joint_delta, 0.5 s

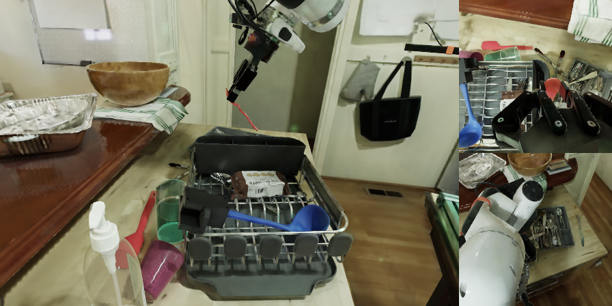R joints 5 11 -10 -119 36 149 121, 674 -23 277, 43 24 -87, 45 -89 -2, 29. Camera 396 604 454, 36 -82 -45, -91 -42 4

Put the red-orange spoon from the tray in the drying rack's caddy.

R507473509467515529490471
